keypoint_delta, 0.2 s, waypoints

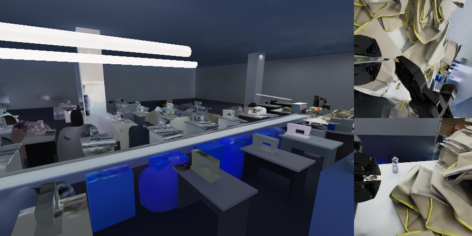R 6077 1097 6768, 82 57 6, -54 81 -22, 8. L 6098 1120 6817, -50 27 -82, -86 -28 44, 8. Camera 1355, 0 21 98, 100 0 0

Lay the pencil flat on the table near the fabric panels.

R500500500521468509478533491 L500500500507502496494498503
